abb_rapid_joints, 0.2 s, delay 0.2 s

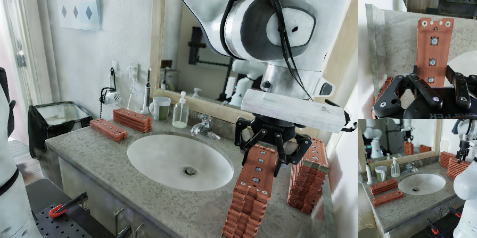R joints -22 -4 -24 -129 -2 125 -49, 358 -368 164, 0 0 -100, -6 100 0, 61. Camera -44 -374 401, 81 45 -38, 52 -85 11
MoveAbsJ [-21.7,-3.8,-23.8,-128.7,-1.7,125.4,-49.1], vmax, fine, tool0;
g_MoveTo 61.1;

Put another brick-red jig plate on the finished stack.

MoveAbsJ [-21.4,-4.1,-23.9,-128.9,-1.7,125.4,-49.0], vmax, fine, tool0;
g_MoveTo 21.1;
